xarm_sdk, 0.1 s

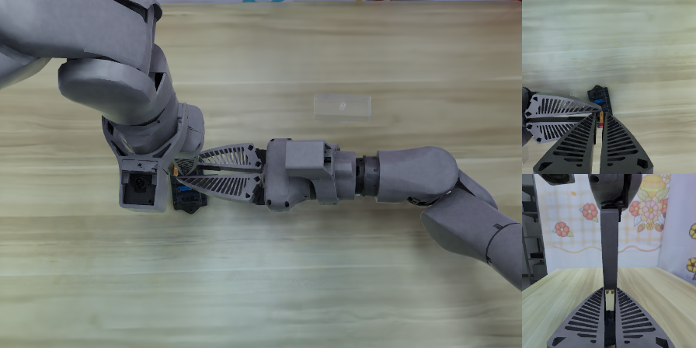R 244 -67 76, 24 96 -13, 97 -24 -1, 15. L 248 -54 101, 2 -1 -100, 24 97 0, 13. Base. Camera 35 -121 786, 25 -7 -96, -19 -98 2
right.set_servo_cartesian([244.4, -66.8, 76.4, -177.1, -82.5, 73.0])
right.set_gripper_position(105)
left.set_servo_cartesian([248.1, -53.5, 100.6, -179.9, 1.1, 166.3])
left.set_gripper_position(90)
base.move(0.0, 0.0, 0.0)

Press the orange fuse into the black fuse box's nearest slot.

right.set_servo_cartesian([244.4, -66.8, 76.4, -177.3, -82.6, 73.2])
right.set_gripper_position(96)
left.set_servo_cartesian([248.8, -53.3, 100.6, -179.9, 1.1, 166.3])
left.set_gripper_position(43)
base.move(-0.2, -0.2, 0.0)
